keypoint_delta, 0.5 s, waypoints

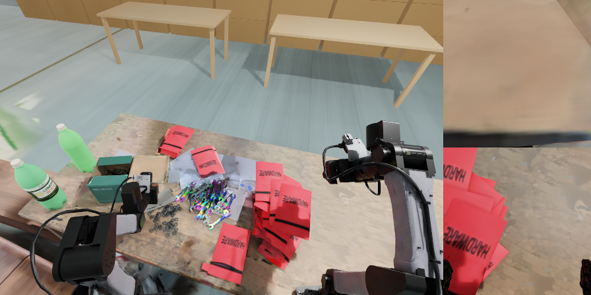R 375 544 415, -4 87 49, 100 1 6, 94. L -302 770 525, 0 43 90, 100 2 0, 0. Camera 867, 0 71 70, 100 0 0

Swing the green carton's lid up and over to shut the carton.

R500500500500500500500500500 L466403499488494503488494501
